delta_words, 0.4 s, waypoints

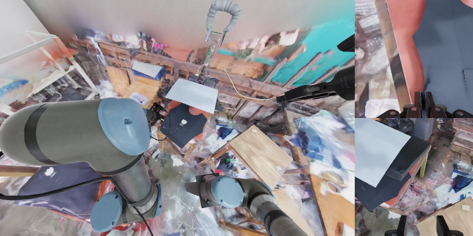R 390 221 245, -4 88 48, 99 -2 11, 39. L -77 705 483, 37 79 50, 80 0 -60, 9. Camera 747, 6 83 56, 100 -7 0

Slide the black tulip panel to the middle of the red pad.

R right 0 open 1 L right 2 away 5 tipaway 0 close 9
